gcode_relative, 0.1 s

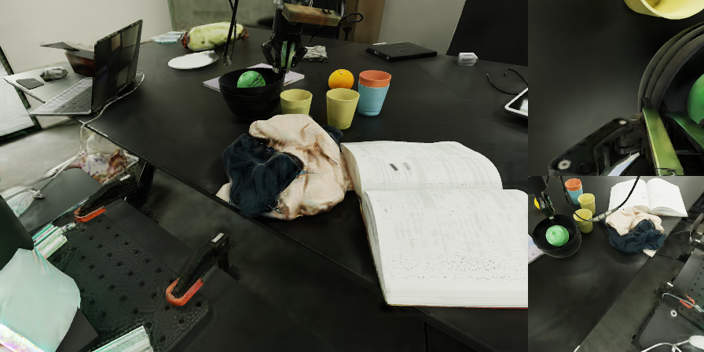R 707 206 88, -19 6 -98, -89 41 19, 9. Camera 56 -314 371, 60 54 -59, 66 -75 -3

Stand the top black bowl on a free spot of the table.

G91 G1 X0.0 Y0.3 Z0.2 A0.1 B0.1 C-0.1 S27.9
